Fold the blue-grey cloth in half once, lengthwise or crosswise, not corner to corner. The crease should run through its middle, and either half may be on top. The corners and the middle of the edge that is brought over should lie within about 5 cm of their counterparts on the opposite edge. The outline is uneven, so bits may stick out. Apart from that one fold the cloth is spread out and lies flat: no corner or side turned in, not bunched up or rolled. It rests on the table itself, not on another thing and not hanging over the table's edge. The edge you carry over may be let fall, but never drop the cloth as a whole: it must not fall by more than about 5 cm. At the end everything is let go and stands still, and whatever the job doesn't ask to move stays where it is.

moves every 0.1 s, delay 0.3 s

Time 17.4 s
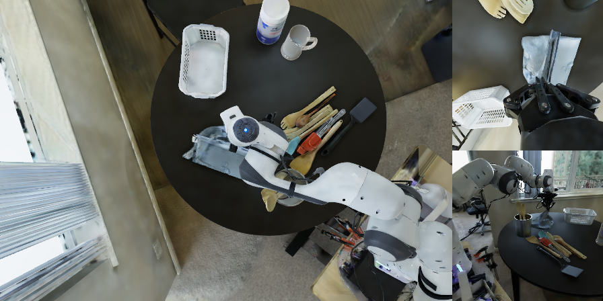C587 R507769278496600506470505405008e612691210

R503515517
R503514518
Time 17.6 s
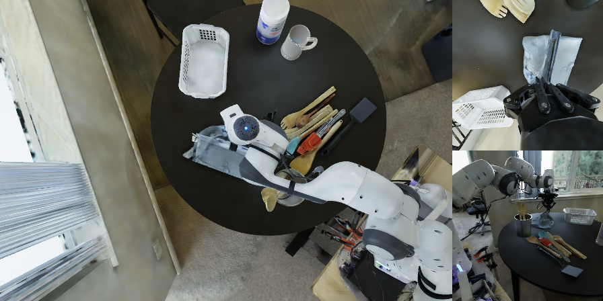C587 R507770279496600506470505405008e612692211

R503512517
R503511516
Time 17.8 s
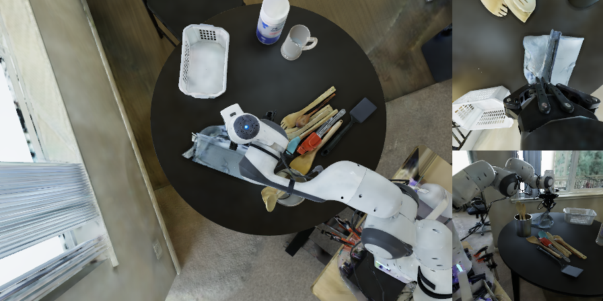C587 R507771280496600506470504405008e611693211

R502510514
R502509514
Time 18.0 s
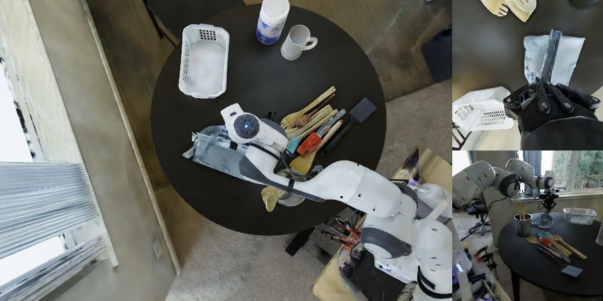C587 R507772280496600506470505405008e611694211

R502509513
R502509513
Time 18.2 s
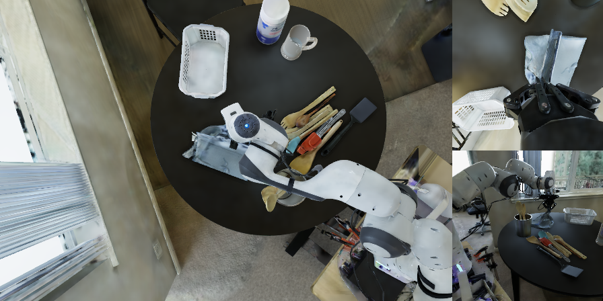C587 R507772281496600506470505405008e611694211

R502509512
R501507510
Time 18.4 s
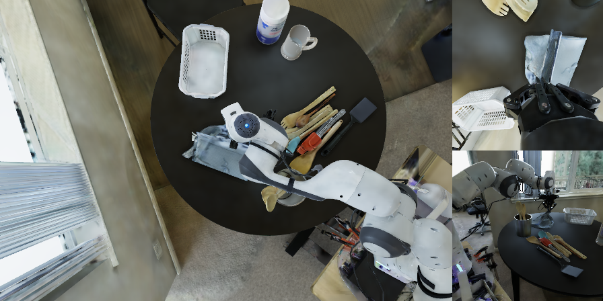C587 R507772281496600506470505405008e611694211

R500503506
R499500502
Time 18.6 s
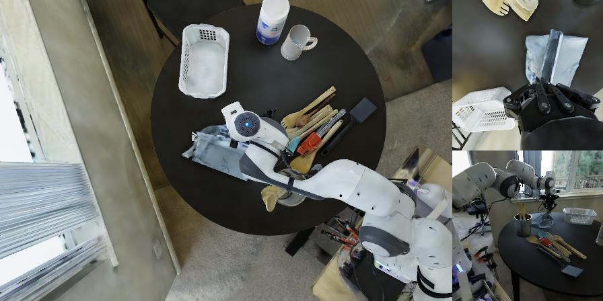C587 R508774283496600506469505405008e611696212

R498498499
R497497498
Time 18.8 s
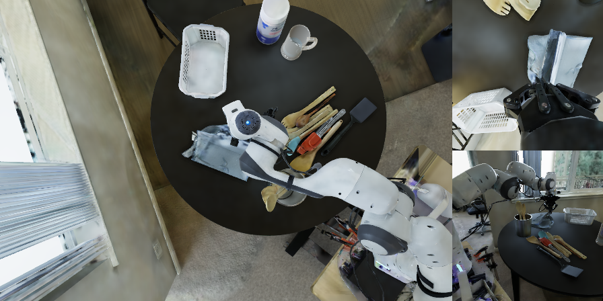C587 R509774284496600507468505405008e611697212

R498498498
hold
